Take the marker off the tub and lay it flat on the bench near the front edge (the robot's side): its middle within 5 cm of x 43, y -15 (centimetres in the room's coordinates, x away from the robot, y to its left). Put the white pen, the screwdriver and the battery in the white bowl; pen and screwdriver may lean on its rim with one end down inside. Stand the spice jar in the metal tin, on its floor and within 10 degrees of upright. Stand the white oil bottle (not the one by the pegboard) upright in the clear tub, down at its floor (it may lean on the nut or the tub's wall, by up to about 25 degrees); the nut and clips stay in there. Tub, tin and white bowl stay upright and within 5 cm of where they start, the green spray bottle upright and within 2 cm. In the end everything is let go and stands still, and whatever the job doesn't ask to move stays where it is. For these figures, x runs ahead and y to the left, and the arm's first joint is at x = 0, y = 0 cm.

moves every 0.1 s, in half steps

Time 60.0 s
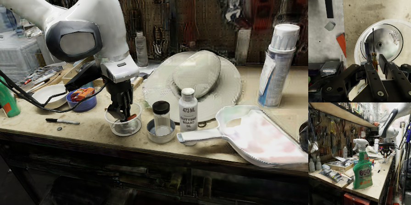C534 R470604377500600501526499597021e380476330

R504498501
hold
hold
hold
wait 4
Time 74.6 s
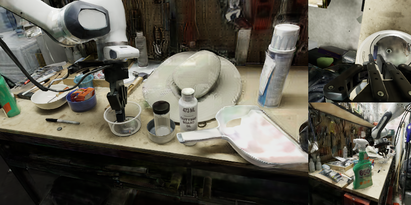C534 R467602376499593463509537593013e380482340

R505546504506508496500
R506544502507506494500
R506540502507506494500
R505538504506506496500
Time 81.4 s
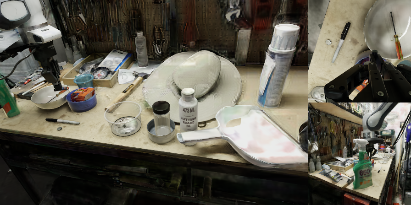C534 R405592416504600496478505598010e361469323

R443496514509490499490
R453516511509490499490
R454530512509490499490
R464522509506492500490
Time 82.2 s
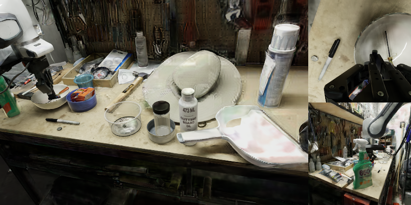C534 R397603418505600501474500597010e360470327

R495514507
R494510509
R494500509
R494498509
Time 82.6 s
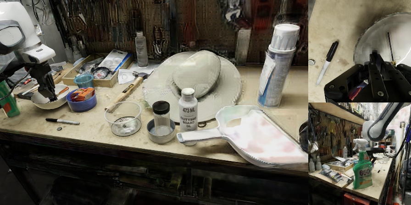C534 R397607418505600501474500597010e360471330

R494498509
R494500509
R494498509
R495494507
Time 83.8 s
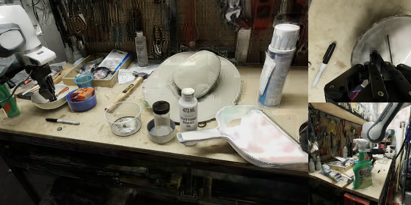C534 R396609419505600502472500596010e360471331

R502490501
R500490500
R498492499
R497494497
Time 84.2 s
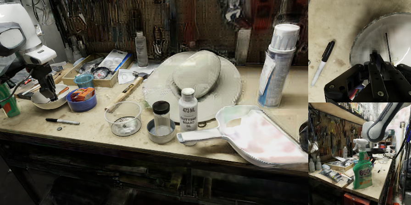C534 R396608419505600503472499596010e360471331

R497496497
R498498495
R498500495
R498500495
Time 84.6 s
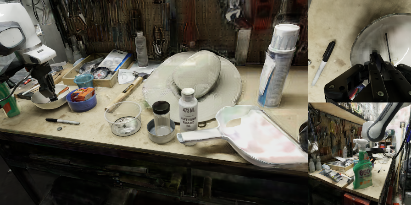C534 R396607419504600502472499596010e360471330

hold
hold
hold
hold
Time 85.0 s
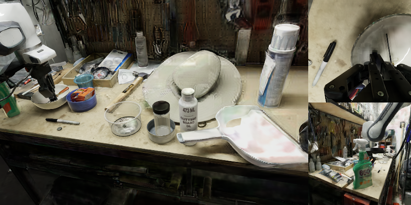C534 R396607419504600502472500596010e360471330

R500502500500502500514
R500502500500502500510
R500502500500502500510
hold
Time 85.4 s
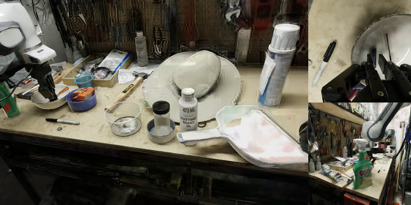C534 R396607419504600502472500596019e360471330

hold
hold
hold
hold
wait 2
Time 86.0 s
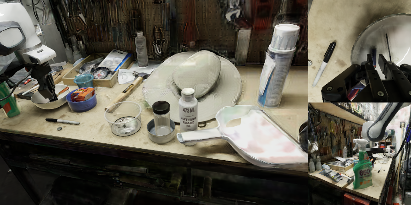C534 R396607419504600502473499596019e360471330

hold
R500476506497488501500
R499452513497478503500
R489430534495464507508
R476418555494454510508
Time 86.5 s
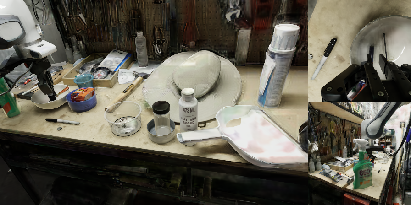C534 R395602420502600500464501593024e360471329

R461432571494452510507
R451454582494452510500
R455478577493458508500
R455494581493458508500
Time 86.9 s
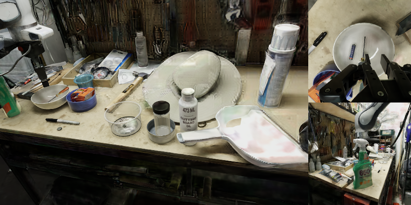C534 R387593429497600497446501584028e359471331

R455504587491458507500
R457506586493460508500
R455504592493460508500
R454502594493460508500
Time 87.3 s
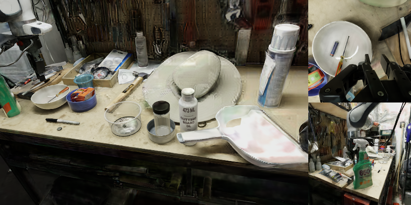C534 R379592439494600493431501573028e358475338

R458502591493462506500
R458502589493464506500
R463504584493466506500
R468506576493468506500
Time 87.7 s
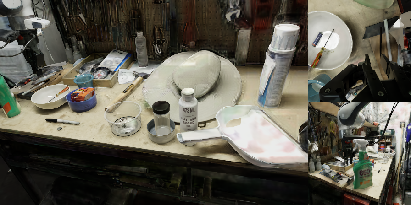C534 R372590449492599489420501561028e357480346

R475506568496472505500
R482508557497478503500
R486508551497482503500
R489508543497484503500
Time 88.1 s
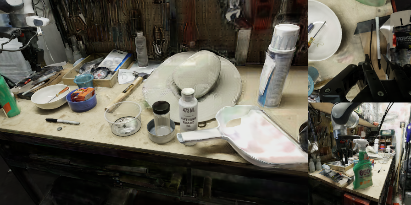C534 R368590455492599486415500553028e357484352

R491508539499486502500
R492510536499486502500
R491510533499488502500
R492508531497488501500
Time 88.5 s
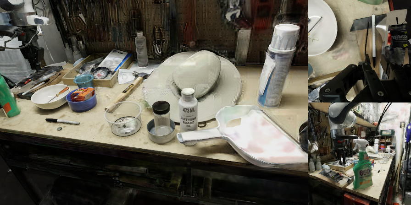C534 R366589458491599485413500549028e357487354

R493508529499488502500
R496510526499490502500
R500510522500492500500
R502510516
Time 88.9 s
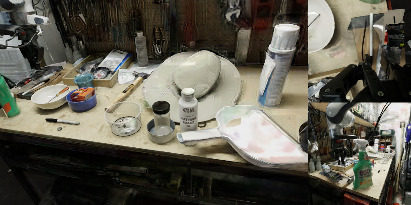C534 R365589460491598485411499547028e356488356

R503510514
R503510514
R503510514
R504510512
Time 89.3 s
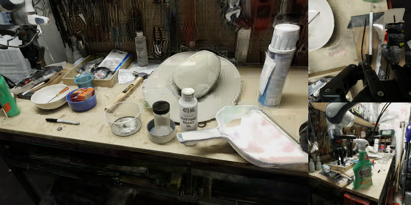C534 R365589461491598485411499546028e356489356

R503508508
R502504505
hold
hold
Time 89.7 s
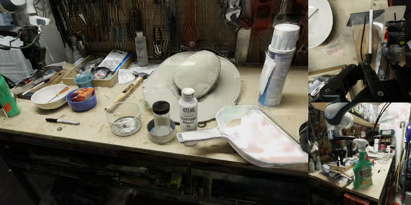C534 R365591462491598484410499544028e357491358

R503496497
R503498497
R503500497
R503500497
R501500496
R501500496
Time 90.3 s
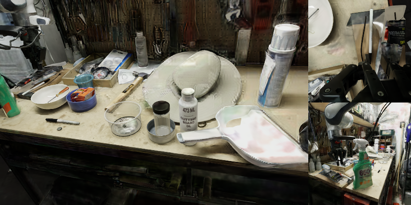C534 R366590462491598485410499545028e357491358

hold
hold
R496510483503500508486
R491522473506500513486
R486544464508500518488
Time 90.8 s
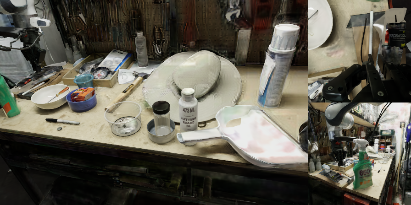C534 R365593461489598484410497544015e357490357

R485554466510502517500
R488546471512502513500
R487542480510502508500
R485534488509502506500
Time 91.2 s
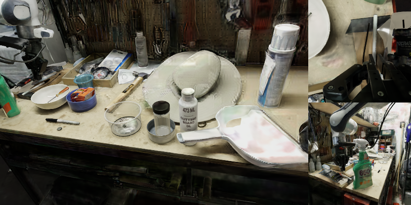C534 R365601457484598485410492544014e357489356

R485522494509502506500
R486518497507502505500
R486518499507502505500
R488514502507502503500
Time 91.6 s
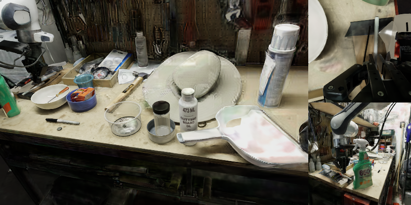C534 R364604455484598485411492544014e357489356

R488514504507502503500
R490514505507502503500
R490514505507502503500
R489514506507502503500
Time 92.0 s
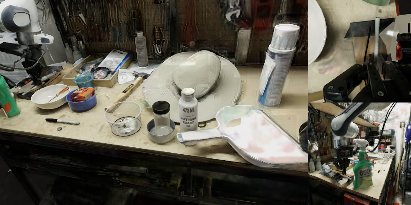C534 R363606455484598486411492544014e357489356

R489516506507502503500
R489518506507502503500
R491518507507502503500
R491520507507502505500
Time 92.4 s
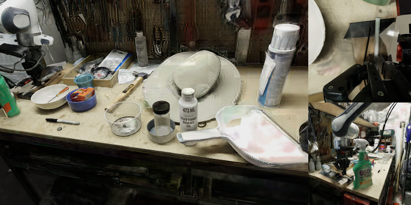C534 R363606455484598486411491544014e357489356

R491518507507502505500
R491518505506502502500
R493518506506502502500
R493516506
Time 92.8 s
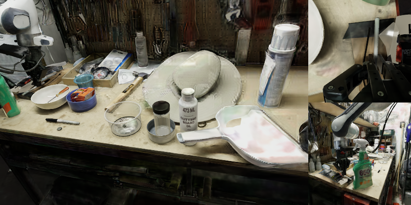C534 R363607454483598486411491544014e357489357

R493516506506502502500
R494512509506502502500
R494508509
R496506505
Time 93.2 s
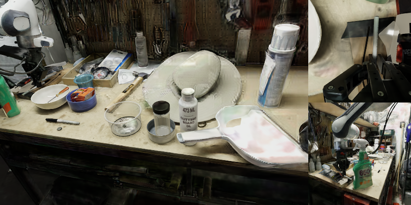C534 R362608455483598488411490544014e357489357

R497506503
R498506499
R498506499
R498506499
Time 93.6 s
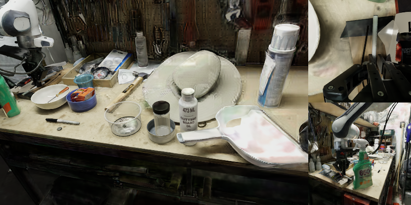C534 R362608456482598489411489544014e358489357

R498506499
R499506497
R499506497
R499506497
R499506497
R499506497
R499506497500500500486
R499506497500500500486
R499506497500500500488
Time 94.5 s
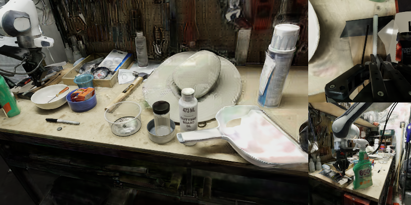C534 R362608456482598489411489544007e358489357

R499504497500500500493
R499504497500500500493
R499504497500500500493
R499504497
R499504497
R499504497
R499504497
R503478503
R508452507
R532426485491498501493
R555402459482496502493
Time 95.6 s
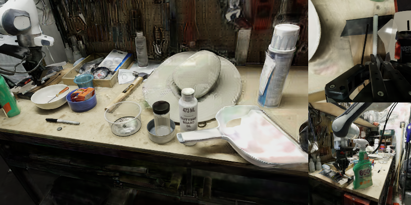C534 R363606456482598488411489545007e358489356

R570398437475494503493
R578402428473494502493
R574414426474494500493
R571424425475494499493
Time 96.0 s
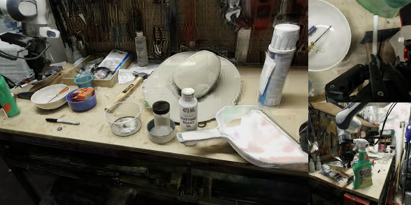C534 R371597448478595480411489545007e361486353

R569426424474492496493
R568428426474492496493
R572432421474492496493
R574440415474494496493
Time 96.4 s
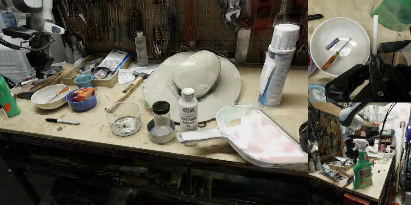C534 R380590437477592468410493543007e364485351

R571446418474494496493
R555482427478494496493
R538510437484494496493
R524530445487496495493
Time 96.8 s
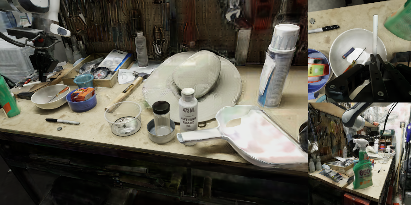C534 R386591428477589461410495543007e366485350

R518528455490496494493
R519528469494496493493
R520524478497496492493
R520520482497496492493
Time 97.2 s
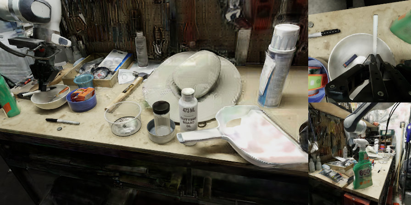C534 R385598424476588458410496543007e366485350

R519514484497496492493
R520510487497496492493
R521504491498498493493
R521502491498498493493
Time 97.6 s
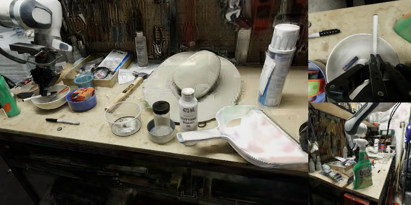C534 R385602423476588458410496543007e366485351

R521502491498498493493
R519502490498496493493
R520500493498496493493
R519494495498496493493
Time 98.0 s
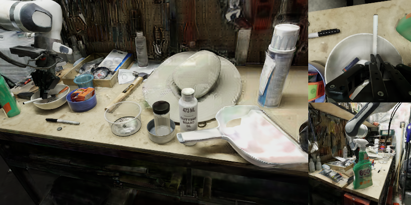C534 R385604422476588458410496542007e366485351

R520490497498498493493
R520488497498498493493
R520488497498498493493
R520488497498498493493
R518488498498498493493
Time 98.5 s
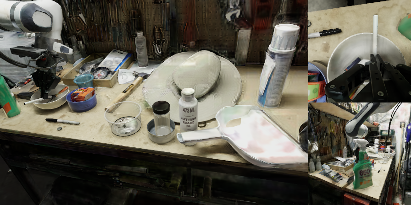C534 R386604421477588458409497542007e366485351

R513488499498498495493
R506488500
R501490503
R497490501
